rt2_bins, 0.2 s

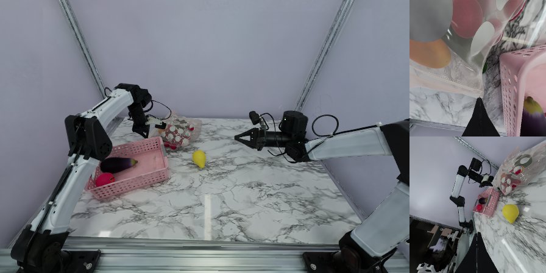R 343 -130 201, 16 98 -10, 46 -17 -87, 0. L 500 290 68, 4 -2 -100, -98 -18 -4, 0. Camera -90 2 574, 76 -1 -65, 0 -100 2

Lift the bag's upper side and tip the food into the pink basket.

0 128 128 128 128 128 128 255 128 128 128 128 128 128 255
